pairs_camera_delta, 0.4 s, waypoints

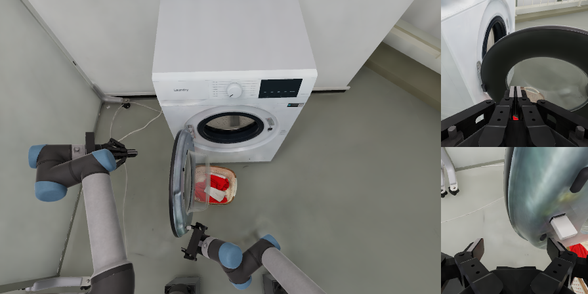R -146 400 973, -65 9 75, 32 -87 38, 85. L -344 24 860, 83 -2 56, 28 87 -39, 1. Camera 1468, 0 -41 -91

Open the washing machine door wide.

R: position x=-24 y=+0 z=+0 rotation rx=+0.0 ry=+0.2 rz=+0.5 | L: position x=+0 y=+0 z=+0 grip=-1
